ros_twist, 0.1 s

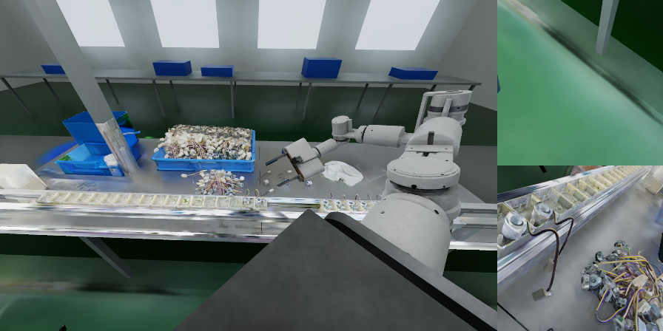R 374 -457 214, 35 87 -34, 87 -16 47, 94. L 516 415 -110, 74 1 -67, 2 -100 0, 94. Base. Head -40 38. Camera 44 -34 668, 60 -51 -62, -65 -76 1

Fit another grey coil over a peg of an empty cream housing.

finished: true
